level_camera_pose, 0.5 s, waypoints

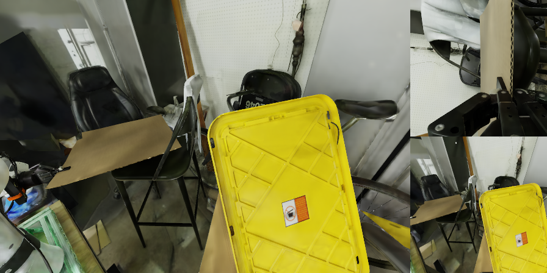R -688 516 541, 94 2 34, 3 99 -14, 2. Camera 544, -5 58 82, 100 8 0
R328629385594502534503599486002

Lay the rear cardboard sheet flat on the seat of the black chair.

R329636384593503536501600491000
